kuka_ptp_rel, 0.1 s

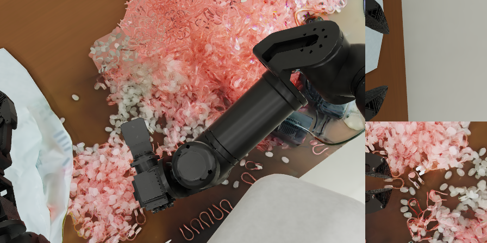R joints -60 -19 108 -104 -145 -20 -71, 263 29 35, 0 0 -100, -25 -97 0, 17. L joints -2 9 1 -119 10 43 -5, 590 218 268, 94 -16 -29, -16 -99 2, 92. Camera 186 20 1069, 17 -12 -98, -57 -82 0

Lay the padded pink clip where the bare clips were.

R: PTP_REL {A1 0.00, A2 -0.80, A3 0.27, A4 -0.81, A5 0.18, A6 -0.18, A7 -0.02}
R: GRIP(10.4)
